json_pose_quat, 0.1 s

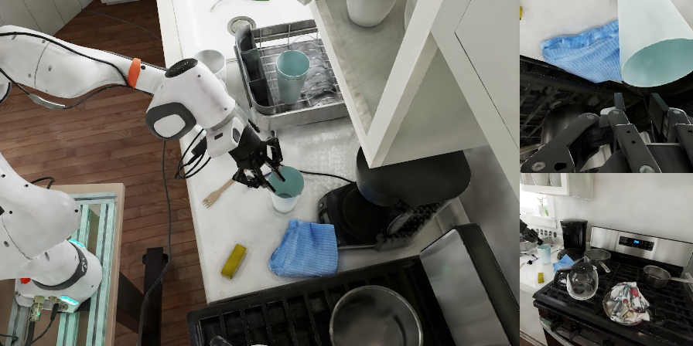R 534 123 176, 53 -41 -74, 70 71 11, 31. Camera 473 -337 1136, 3 45 -89, 100 -6 0
{"arm": {"position": [0.534, 0.123, 0.176], "rotation": [0.348, 0.373, 0.856, -0.085], "gripper": 0.031}}

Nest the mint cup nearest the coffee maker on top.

{"arm": {"position": [0.531, 0.119, 0.167], "rotation": [0.348, 0.377, 0.854, -0.085], "gripper": 0.030}}
